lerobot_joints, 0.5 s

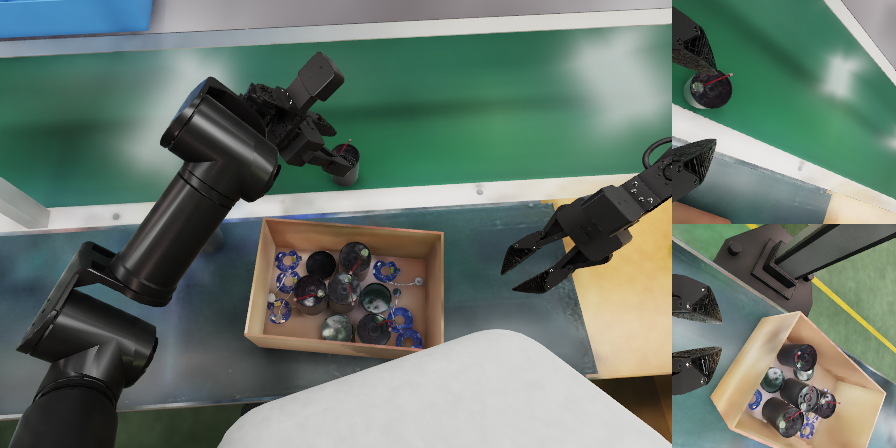R joints -40 -79 53 -109 -23 -6 79, 311 -254 195, -26 54 -80, 91 42 0, 23. L joints -50 17 -43 -86 3 64 -49, 579 -13 161, 28 -57 -77, -90 -43 0, 65. Camera 148 28 861, 38 -2 -93, -7 -100 0
{"right_j1.pos": -40.3, "right_j2.pos": -79.3, "right_j3.pos": 52.8, "right_j4.pos": -108.7, "right_j5.pos": -23.5, "right_j6.pos": -6.0, "right_j7.pos": 78.7, "right_grip.pos": 25, "left_j1.pos": -50.2, "left_j2.pos": 16.5, "left_j3.pos": -42.9, "left_j4.pos": -86.0, "left_j5.pos": 3.0, "left_j6.pos": 64.0, "left_j7.pos": -49.5, "left_grip.pos": 70}

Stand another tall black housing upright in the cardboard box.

{"right_j1.pos": -40.3, "right_j2.pos": -79.3, "right_j3.pos": 52.8, "right_j4.pos": -108.7, "right_j5.pos": -23.5, "right_j6.pos": -6.0, "right_j7.pos": 78.7, "right_grip.pos": 24, "left_j1.pos": -49.1, "left_j2.pos": 11.4, "left_j3.pos": -39.1, "left_j4.pos": -80.1, "left_j5.pos": 2.4, "left_j6.pos": 63.0, "left_j7.pos": -43.4, "left_grip.pos": 69}
